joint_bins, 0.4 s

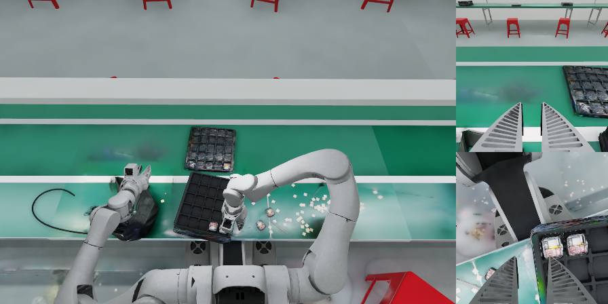R joints 32 -22 -122 -131 26 -24 55, 289 -2 131, -6 -1 -100, 35 94 -3, 50. L joints 120 60 -37 -128 -84 46 24, 545 414 194, 82 -1 -58, -1 -100 0, 30. Camera -94 34 1341, 54 -1 -84, -1 -100 1

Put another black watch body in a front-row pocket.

128 102 113 108 122 99 121 110 128 128 128 128 128 128 128 66
